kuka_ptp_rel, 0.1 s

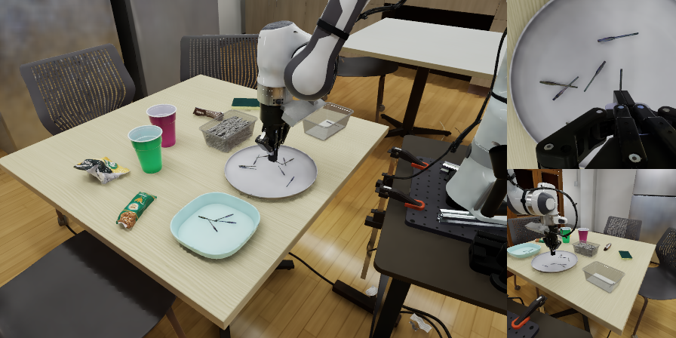R joints -2 23 6 -135 -7 158 21, 504 44 61, 0 0 -100, 24 97 0, 3. Camera 215 790 583, 35 -74 -58, -91 -42 -1

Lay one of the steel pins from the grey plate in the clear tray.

PTP_REL {A1 -1.54, A2 -0.61, A3 -0.09, A4 -0.59, A5 0.14, A6 -0.03, A7 -1.51}
GRIP(0.0)
